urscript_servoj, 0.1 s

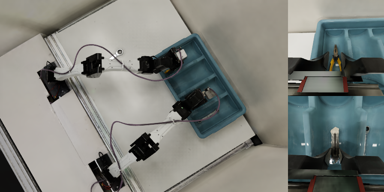R joints 11 145 123 -26 8 8, 619 -207 39, 69 -1 -73, -1 -100 1, 31. L joints -28 154 136 -7 -25 -10, 651 33 93, 92 -1 -38, -2 -100 -3, 47. Camera 294 -176 1340, 6 10 -99, 85 -52 0
servoj([0.1933, 2.5269, 2.1510, -0.4496, 0.1431, 0.1353]) # right
rq_move(163) # right
servoj([-0.4919, 2.6831, 2.3695, -0.1309, -0.4440, -0.1749]) # left
rq_move(115) # left

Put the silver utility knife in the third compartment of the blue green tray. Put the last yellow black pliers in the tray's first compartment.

rq_move(118) # right
servoj([-0.4716, 2.4076, 2.0871, -0.1366, -0.4479, -0.2009]) # left
rq_move(118) # left
